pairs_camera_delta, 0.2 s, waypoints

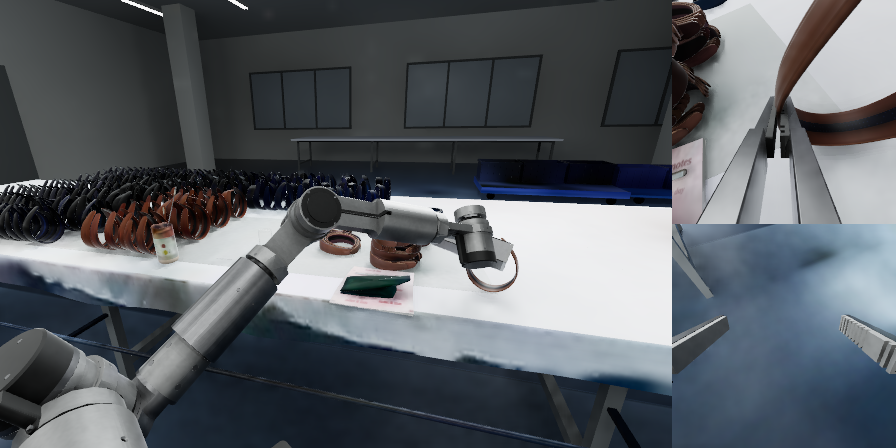R 706 644 270, 57 46 68, 69 19 -70, 92. L 339 91 818, 35 35 87, 82 34 -47, 4. Base. Head 47 19. Camera 437, -2 -95 -31

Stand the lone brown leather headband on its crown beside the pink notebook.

R: position x=+0 y=-1 z=+0 rotation rx=+0.1 ry=+0.0 rz=-0.1 | L: position x=+1 y=+15 z=+6 rotation rx=+0.0 ry=-0.1 rz=+0.1 grip=-4 | base forward=+0 left=+0 turn_left=+0.1 | head pan=-0.2 tilt=+0.0
